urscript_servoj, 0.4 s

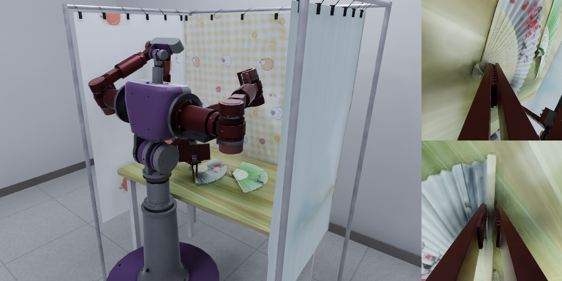R joints 7 112 -18 -86 -76 -80 53, 242 22 28, -15 -20 -97, -78 62 0, 9. L joints 151 -96 -88 -116 66 42 89, 323 119 34, 20 -57 -79, 28 -74 61, 0. Camera -810 -966 741, 72 60 -34, 64 -77 0
servoj([0.1169, 1.9510, -0.3149, -1.4946, -1.3195, -1.4030, 0.9179]) # right
rq_move(229) # right
servoj([2.6293, -1.6811, -1.5342, -2.0192, 1.1437, 0.7406, 1.5583]) # left
rq_move(255) # left

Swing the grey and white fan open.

servoj([0.0720, 1.9051, -0.2824, -1.4973, -1.4191, -1.5011, 0.6311]) # right
rq_move(243) # right
servoj([2.6227, -1.6885, -1.5383, -2.0198, 1.1429, 0.7201, 1.5494]) # left
